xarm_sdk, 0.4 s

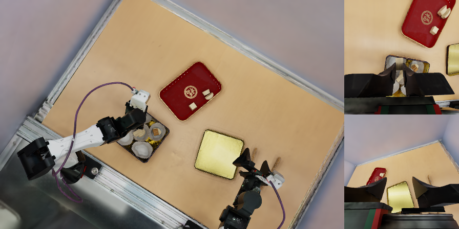R 361 -277 235, 98 6 -20, -2 -94 -34, 81. L 294 169 91, 67 -3 -74, 12 -98 15, 20. Camera 183 -42 1485, 12 8 -99, 52 -85 0
right.set_servo_cartesian([361.4, -277.0, 234.9, -120.6, -66.9, -58.2])
right.set_gripper_position(850)
left.set_servo_cartesian([293.9, 169.1, 91.3, 168.7, -41.0, 14.6])
left.set_gripper_position(213)

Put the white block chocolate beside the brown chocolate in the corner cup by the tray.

right.set_servo_cartesian([361.4, -276.9, 235.1, -120.5, -66.9, -58.3])
left.set_servo_cartesian([283.7, 179.1, 88.2, 168.2, -42.6, 19.6])
left.set_gripper_position(85)
